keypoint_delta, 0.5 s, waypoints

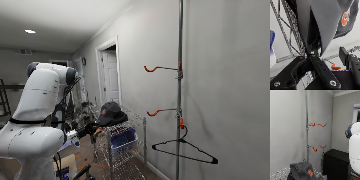R -325 401 765, 77 -16 62, 7 -94 -32, 45. Camera 444, -1 15 99, 100 4 0

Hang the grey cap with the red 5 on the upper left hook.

R515483507500503497501511504
